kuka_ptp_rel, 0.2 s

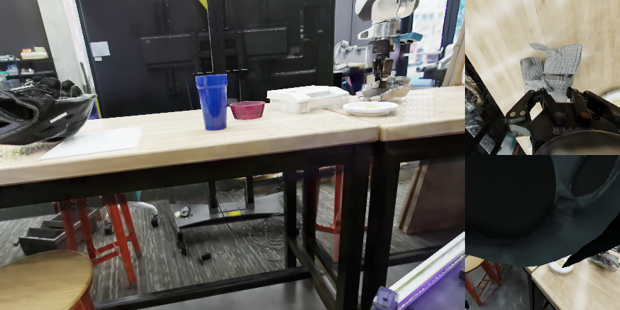R joints -45 28 7 -82 -3 110 -88, 540 -442 62, -1 -2 -100, -77 64 0, 48. Camera -81 594 168, 82 -48 -31, -52 -85 -7

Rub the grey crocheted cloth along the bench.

PTP_REL {A1 0.15, A2 -0.01, A3 -0.17, A4 -0.02, A5 0.16, A6 0.02, A7 0.01}
GRIP(8.5)
